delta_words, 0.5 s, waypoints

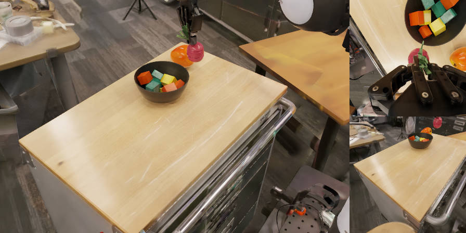R 48 501 903, 10 97 -21, -40 23 89, 15. Camera 686, 0 66 75, 100 0 0

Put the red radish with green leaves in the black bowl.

R left 85 down 16 near 8 tipnear 1 cw 1 tipright 2 close 14
